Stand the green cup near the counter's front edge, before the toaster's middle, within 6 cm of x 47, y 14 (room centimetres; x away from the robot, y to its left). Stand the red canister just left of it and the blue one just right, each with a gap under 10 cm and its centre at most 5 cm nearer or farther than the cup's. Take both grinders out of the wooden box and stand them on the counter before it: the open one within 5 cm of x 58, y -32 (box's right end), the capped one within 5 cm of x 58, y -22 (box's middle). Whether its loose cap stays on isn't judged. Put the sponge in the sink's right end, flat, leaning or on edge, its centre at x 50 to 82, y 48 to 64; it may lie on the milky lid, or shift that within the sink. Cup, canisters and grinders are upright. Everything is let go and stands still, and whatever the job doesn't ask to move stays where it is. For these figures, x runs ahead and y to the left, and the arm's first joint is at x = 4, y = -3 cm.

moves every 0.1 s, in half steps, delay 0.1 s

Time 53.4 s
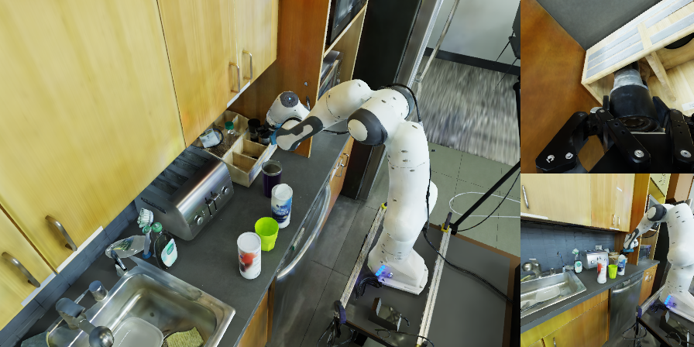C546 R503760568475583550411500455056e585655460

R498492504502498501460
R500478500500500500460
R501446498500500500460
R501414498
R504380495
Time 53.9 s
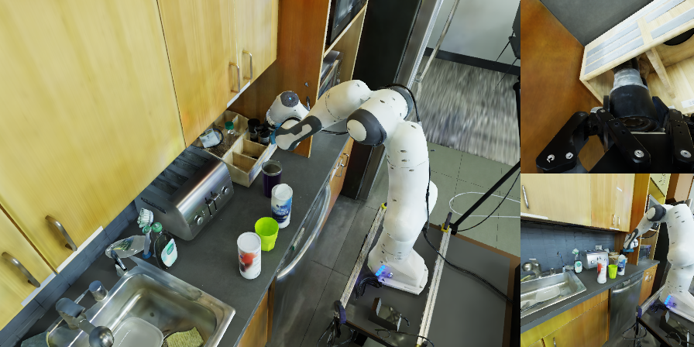C546 R502758570474583550411500454056e586654459

R507358488
R512368481
R514390478
R516430478
R515460480
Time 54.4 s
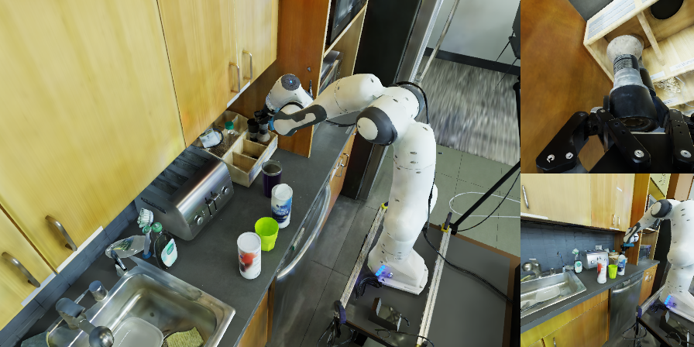C546 R502739570473582551411500454056e590651456

R512478483
R512484483
R511484485
R511482485
R510482487
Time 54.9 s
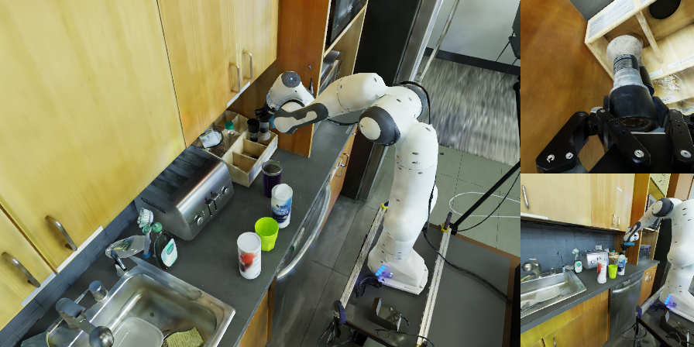C546 R503738570474583550411500455056e592650455

R507482488
R507488490
R503496493
R502504494
R502508496
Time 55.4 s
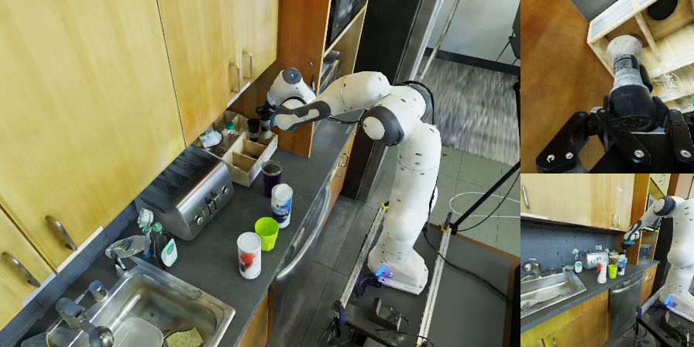C546 R503735568475583550411500455056e593649453

R501506498
hold
R498498504
R498498504
R498498504
R498498504
R498498504
R498498504
R510494498
R521490492
R555486469502504501490
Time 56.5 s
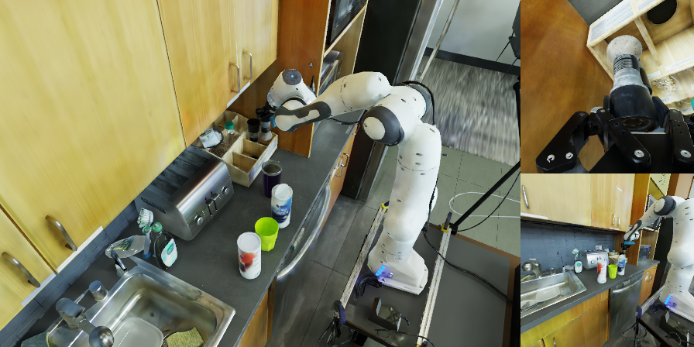C546 R504736567475583549411500455056e595648452

R586486447502508501490
R609504429500512500490
R619524416499516502490
R608564426498518504490
R592596442500518504490
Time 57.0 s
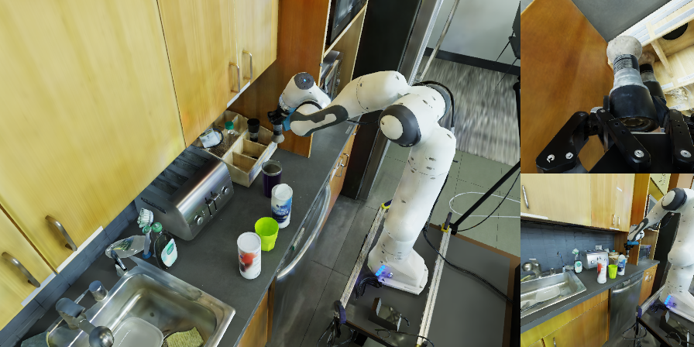C546 R521738559480583552408502461056e603644447

R566612467500516504490
R547614492500514504490
R525592507500510504490
R510574517500506504490
R501554518
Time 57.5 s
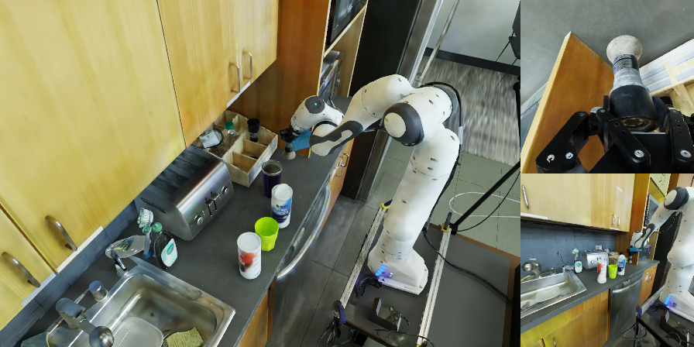C546 R531756554482583553406501467056e605644447

R497540518
R497528516
R497520516
R497512518
R497508518
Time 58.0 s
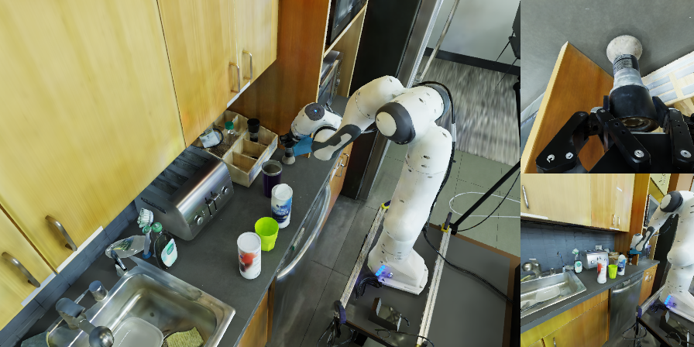C546 R531762554482583552406500467056e602645450

R497506518
R497504518
R497504518
R497504518
R499504517
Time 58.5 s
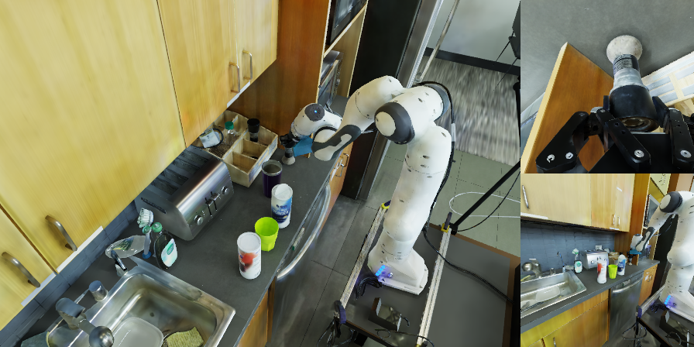C546 R531762554482583552406500467056e602645450

R498504514
R498502510
R498502504
hold
R500502496
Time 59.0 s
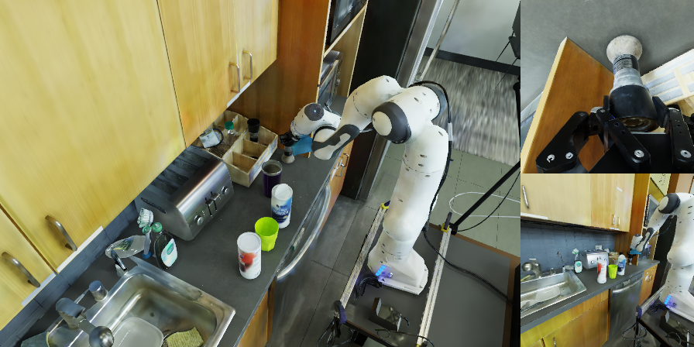C546 R531762557482583553405500468056e601646452

R500502496
R500502496
R500502496
R500502496
R502502496
R502502496
R502502496
R502502496498502499523
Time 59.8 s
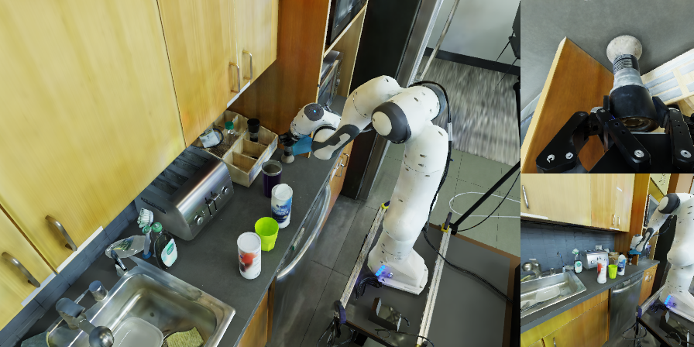C546 R530762556482583553405500468056e601646452

R502500496498502499523
R505490489498502499523
R508478482498502499516
R516454468498502499507
R524434454
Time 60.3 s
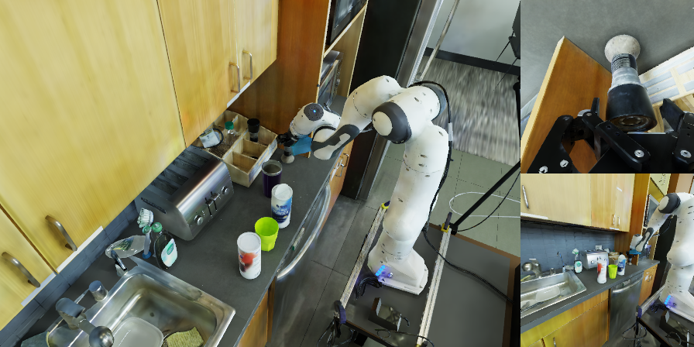C546 R529760556481582554405499468078e602645450

R523428451
R520430454
R470440489502492496492
R418448524505486498492
R372476556511480500493
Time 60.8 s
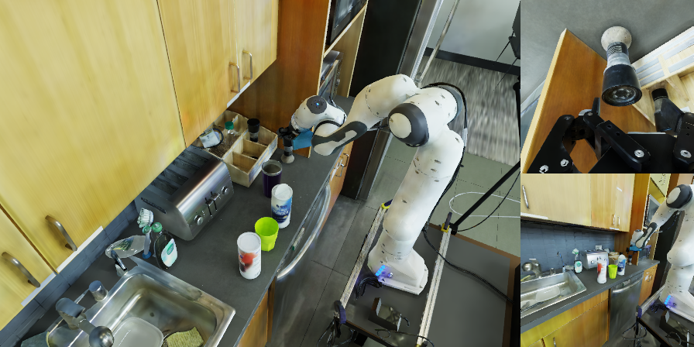C546 R527747553478581555406498466070e606644446

R339500581515478500500
R335526597515478500500
R338540605514480502500
R374540590511484500500
R408530574509488499500
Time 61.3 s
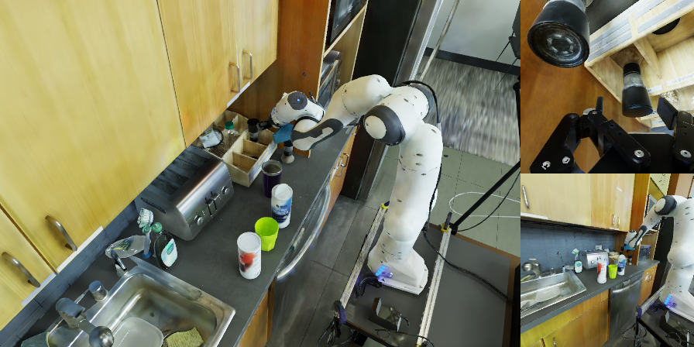C546 R501748565470576558410498456070e593649454

R446514551507492499500
R471502533504494500500
R487496520
R492494514
R493496510
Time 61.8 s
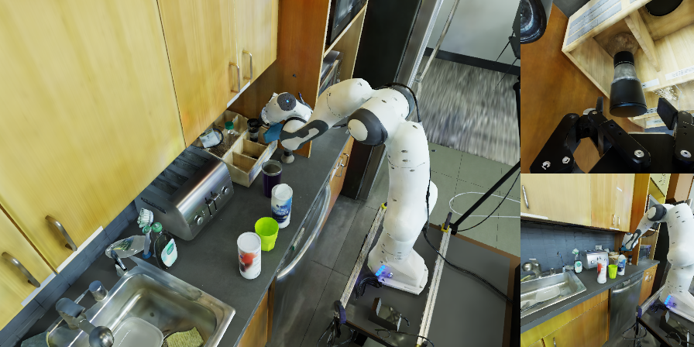C546 R495750570469575559411499454070e585655460

R494498508
R495500507
R496502505
R497502503
hold
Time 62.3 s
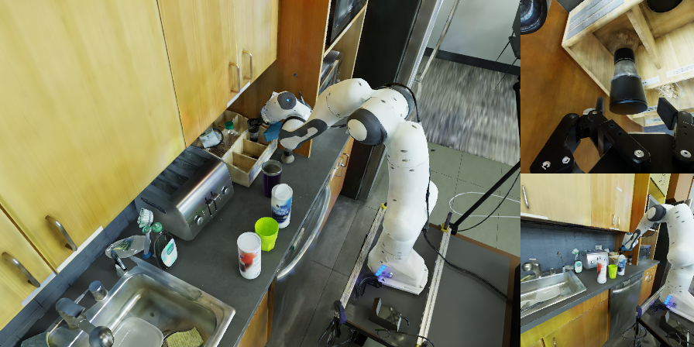C546 R495750571469575559412500453070e585655460

hold
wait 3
R498506506
R493512512
R486526522
R478536532
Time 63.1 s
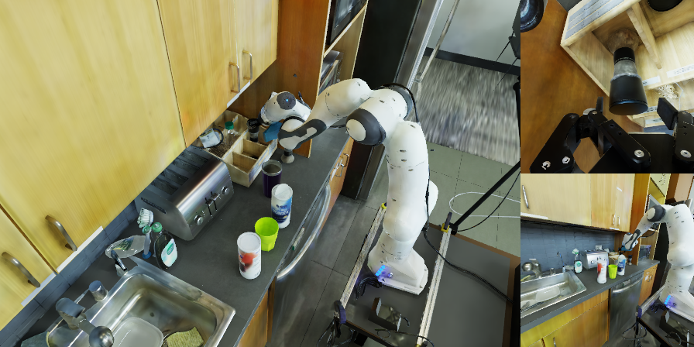C546 R494751572469575559412500453070e584657462

R476542535
R475542537
R479536534
R481528529
R485516520
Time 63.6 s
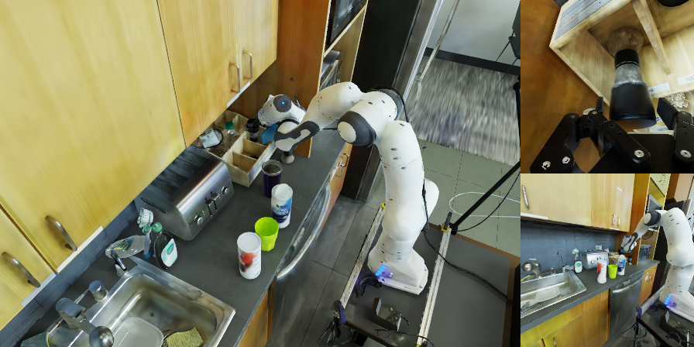C546 R491758577469575558412500453070e580661466

R490508513
R493502506
R497500503
R497498501502500501460
R497498501502500501460
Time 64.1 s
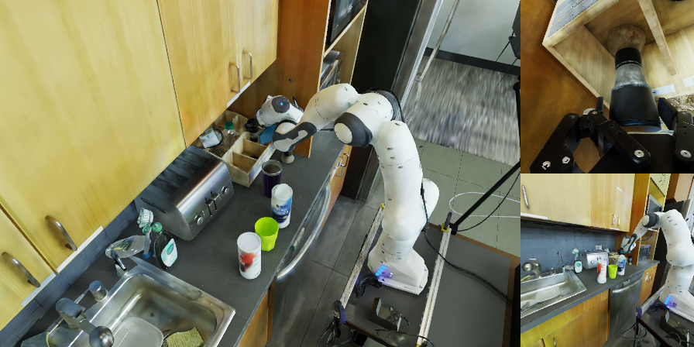C546 R490759579468574559412500453068e578664468

R498500499501500498460
R500500500501500498460
R500490500501500498460
R501480498501500498460
R503456497501500498460
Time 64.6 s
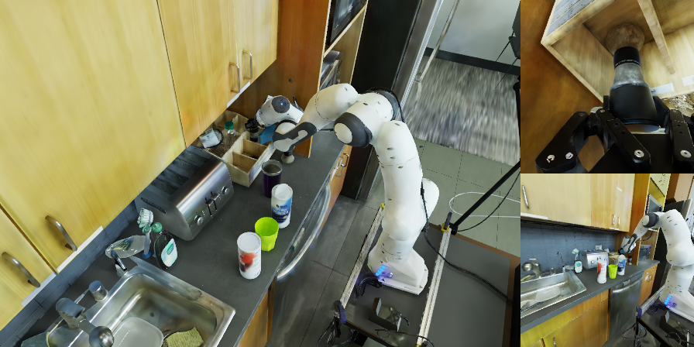C546 R490759579468574559412500453056e579663468

R507432494
R514406487
R523386477
R534382467
R542386457
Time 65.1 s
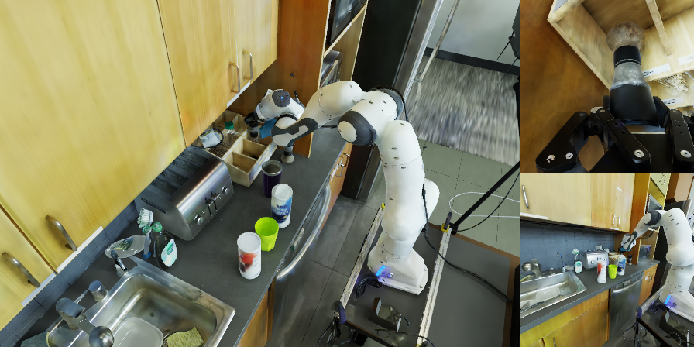C546 R490749580467573560412500452056e581660466

R546414454
R546438454495502496490
R539464460495502496490
R531482468495500496490
R524490473
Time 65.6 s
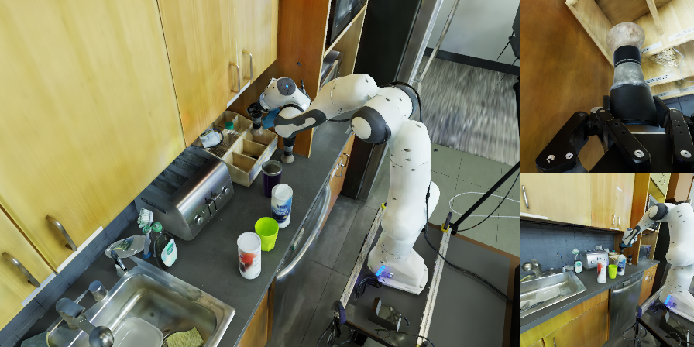C546 R493736576468573561412500453056e588654460

R521494476
R518492479
R517488481
R516488483
R514488487
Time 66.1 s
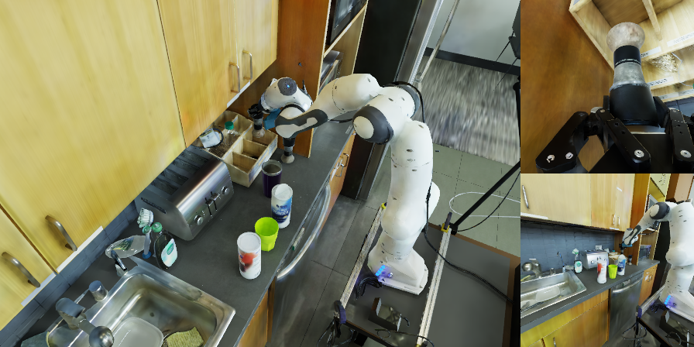C546 R495736575468574560412500452056e589653459

R510494491
R503500497
hold
R497504503
R496504505
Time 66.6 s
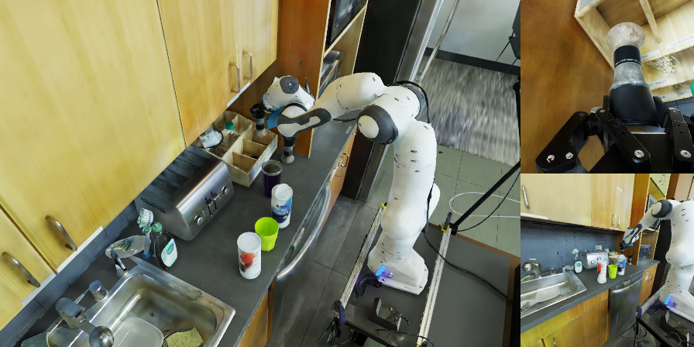C546 R496735573469574559412501453056e591651457

R495502507
R495502507
R495502507
R495502507
R495502507
R495500507
R495498507
R495498507
R496498505
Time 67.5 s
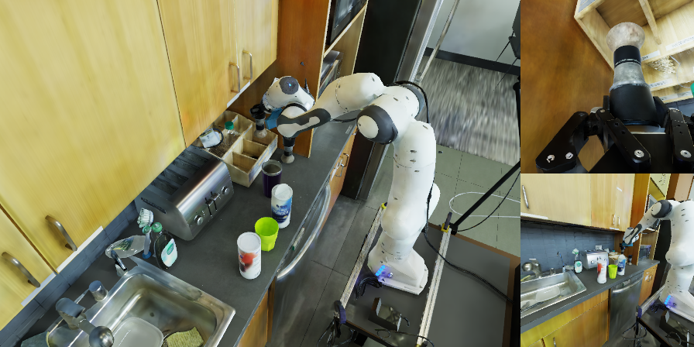C546 R496735573469575559412501453056e591651458

R497498503
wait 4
R503498493
R506496487
R520488448499496502490
R533480408499490502490
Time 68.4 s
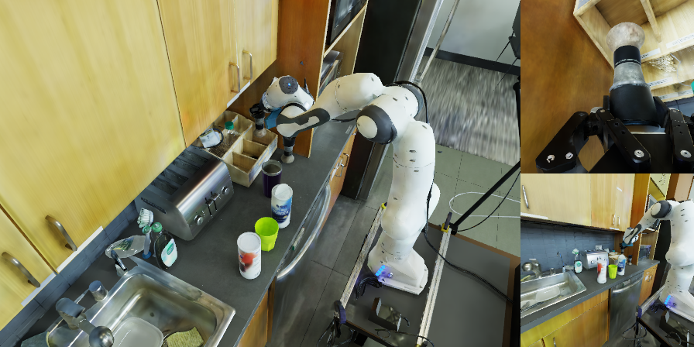C546 R496735574469574559412501453056e593650456

R556480359500482500490
R579482321500474500490
R606506308500468500490
R627528306500466500490
R638568326499466502490
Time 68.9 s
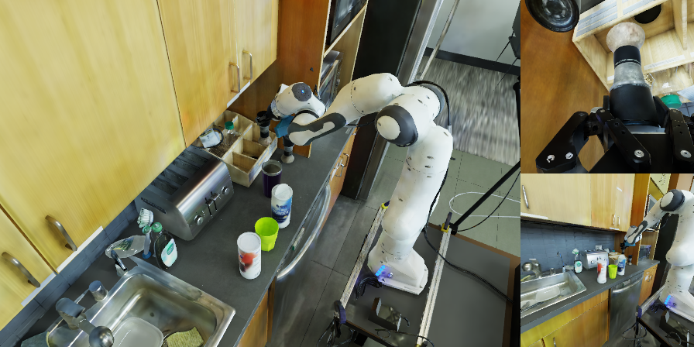C546 R505734551461574554420501440056e603644447

R640596347499468502490
R616608382497474503490
R587610409497478503490
R547588435498484506490
R521568457499490506490
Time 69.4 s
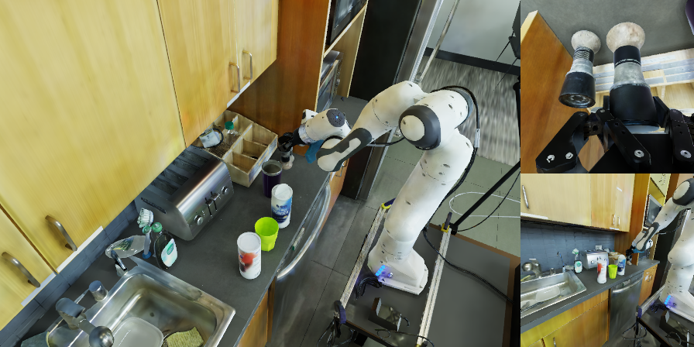C546 R525753533454575547430502429056e613642441

R504550471500492504490
R495540481500496504490
R496528485
R495520487
R497512486
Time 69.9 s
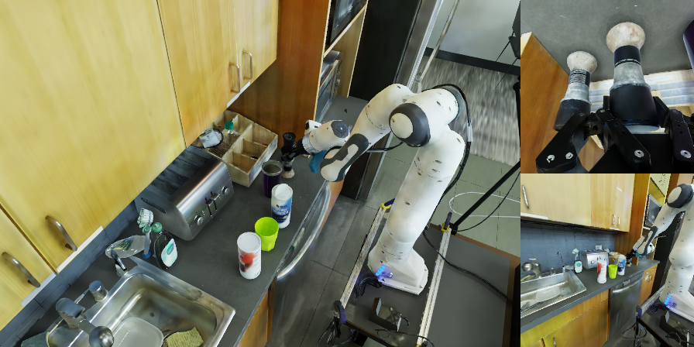C546 R526761532452575546432501427056e609643444

R497504486
R497500486
R497500486
R497500486
R497500486
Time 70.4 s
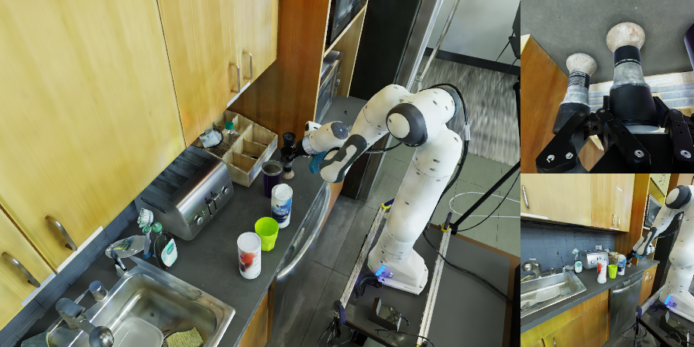C546 R526761531452575546432501427056e608643445

R499500487
R502500490
R502500494
R503500497
hold
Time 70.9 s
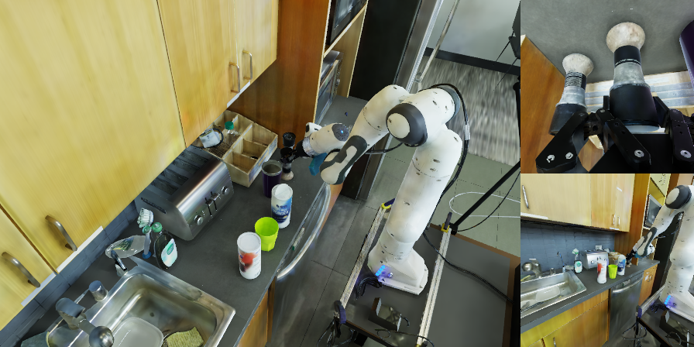C546 R525762530451574546432500427056e608643445

hold
hold
hold
R501498498498500499514
R501498498498500499514
R508490492498500499514
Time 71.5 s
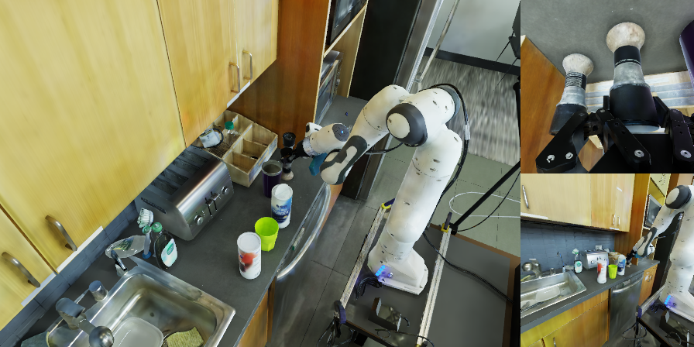C546 R526762530451574546432500427062e609643445

R514480487498500499509
R527464472
R542452463
R555436454
R565422445
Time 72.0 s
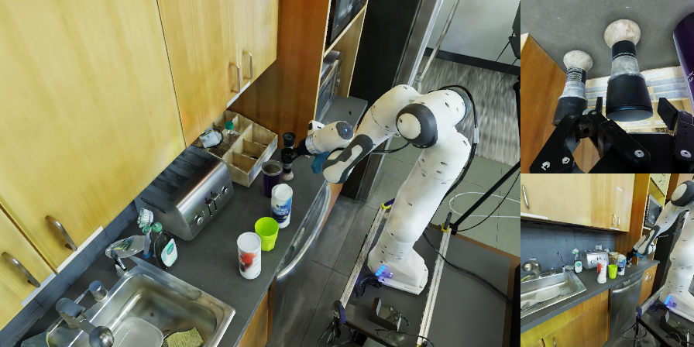C546 R527756528449573546432499427071e615642441

R558432451
R553444457
R539470471
R527488483501498494500
R518502494501500492500
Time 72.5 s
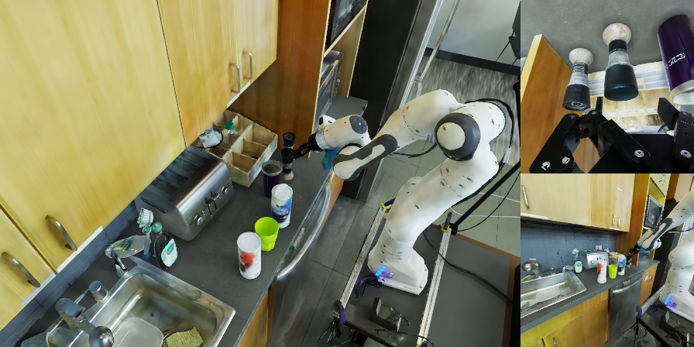C546 R535745520448573545432498427071e633642428

R513506501501500492500
R511508505501500492500
R510508507501500494500
R508506506
R505504504
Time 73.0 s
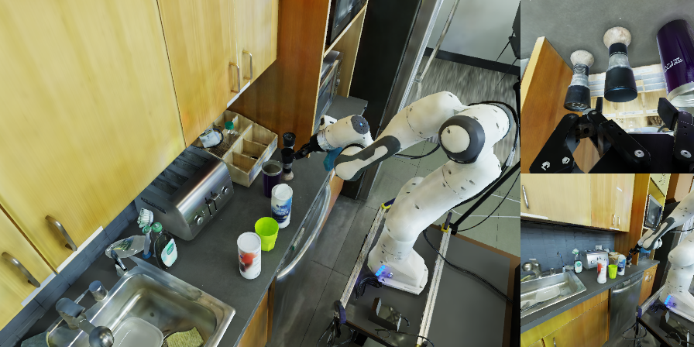C546 R536745520450574545432499426071e634642426

R501502503
hold
hold
hold
hold
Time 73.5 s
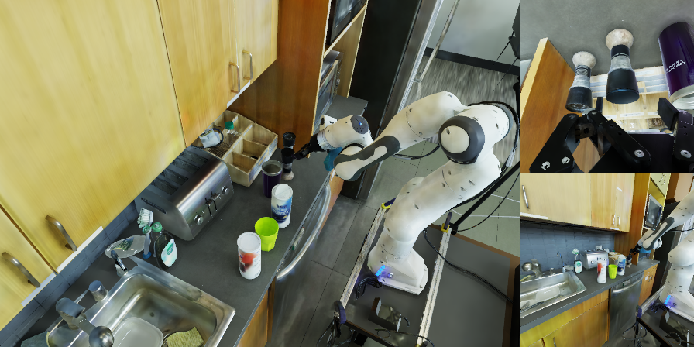C546 R536746520450574546432500426071e634642426

hold
hold
hold
hold
hold
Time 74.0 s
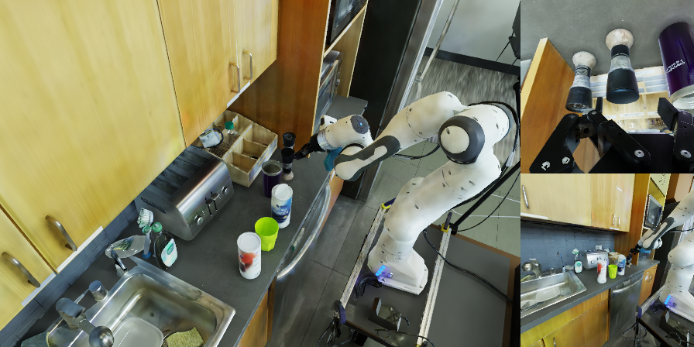C546 R536746520450574546432500426071e634642426

hold
hold
hold
hold
hold
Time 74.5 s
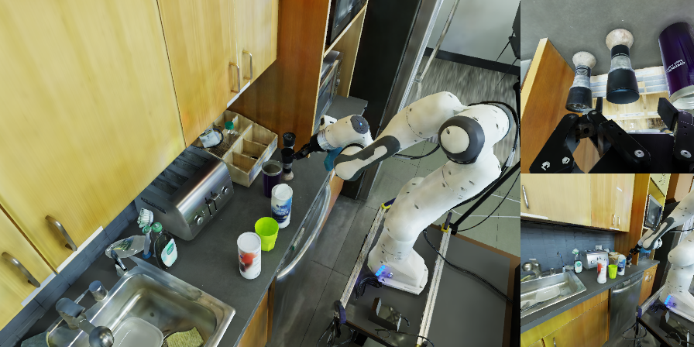C546 R536746520450574545432500426071e634642426

done
